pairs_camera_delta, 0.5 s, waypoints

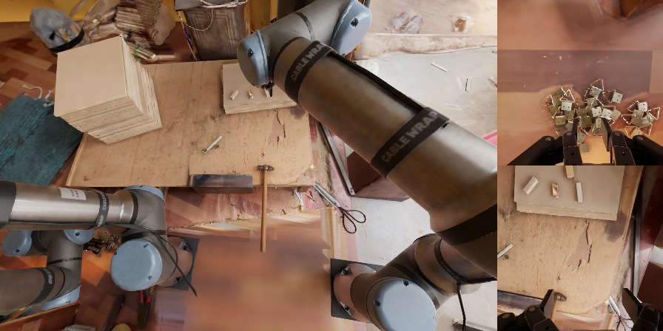R 112 -231 641, 7 37 92, 98 -20 1, 88. L -602 320 842, 7 37 93, 91 35 -21, 33. Camera 767, -7 -37 -93

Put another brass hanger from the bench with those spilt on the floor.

R: grip=+1 | L: position x=+8 y=-60 z=-105 rotation rx=-0.8 ry=-3.9 rz=-9.6 grip=-1
